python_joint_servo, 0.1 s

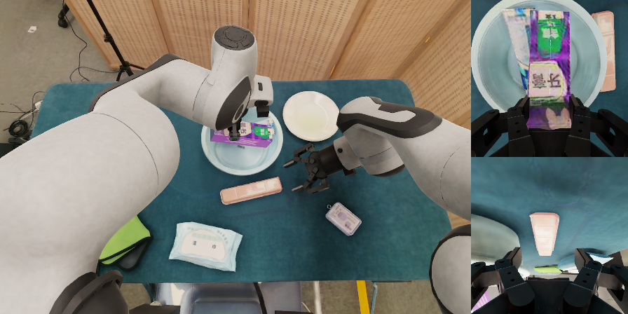R joints -24 28 15 -123 41 116 -11, 477 -182 84, -22 73 -65, -96 -28 1, 68. L joints -28 22 4 -106 -1 128 16, 583 -1 181, 0 2 -100, -99 -11 0, 45. Camera 226 -29 856, 37 2 -93, 5 -100 0
right.servo_j([-0.425, 0.488, 0.258, -2.144, 0.724, 2.030, -0.195])
right.gripper.move(0.068)
left.servo_j([-0.480, 0.392, 0.075, -1.852, -0.016, 2.235, 0.274])
left.gripper.move(0.045)

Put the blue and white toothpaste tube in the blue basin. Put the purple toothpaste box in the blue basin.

right.servo_j([-0.407, 0.550, 0.266, -2.138, 0.748, 2.087, -0.223])
left.servo_j([-0.478, 0.449, 0.072, -1.870, -0.024, 2.312, 0.280])
left.gripper.move(0.006)
